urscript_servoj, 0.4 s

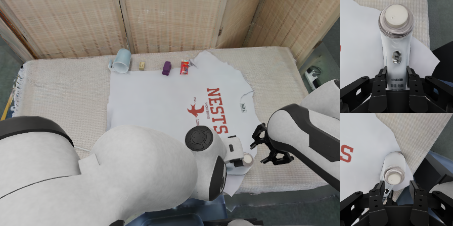R joints -3 -34 -24 -168 -3 125 1, 262 -326 167, -10 24 -97, -91 -41 0, 44. L joints -37 18 -27 -141 -43 176 28, 260 -221 68, 0 -38 -92, -100 1 0, 28. Camera 94 -10 844, 45 -5 -89, -10 -99 0
servoj([-0.0490, -0.5931, -0.4111, -2.9247, -0.0509, 2.1859, 0.0256]) # right
rq_move(123) # right
servoj([-0.6419, 0.3207, -0.4655, -2.4611, -0.7558, 3.0737, 0.4834]) # left
rq_move(170) # left

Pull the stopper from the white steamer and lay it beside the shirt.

servoj([-0.0373, -0.5946, -0.3823, -2.9576, -0.0554, 2.2392, 0.0701]) # right
rq_move(122) # right
servoj([-0.6409, 0.3279, -0.4639, -2.4590, -0.7548, 3.0724, 0.4846]) # left
rq_move(254) # left
